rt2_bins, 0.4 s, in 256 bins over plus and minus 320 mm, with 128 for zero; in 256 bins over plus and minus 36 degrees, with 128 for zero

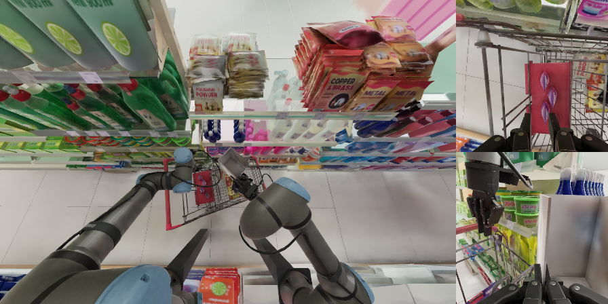R 530 -15 206, 67 72 -16, 73 -68 4, 3. L 566 246 179, -3 11 -99, 21 -97 -11, 24. Camera 403 9 1011, 34 1 -94, 0 -100 0

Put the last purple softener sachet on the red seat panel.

0 128 128 128 128 128 128 255 121 131 154 128 128 128 184
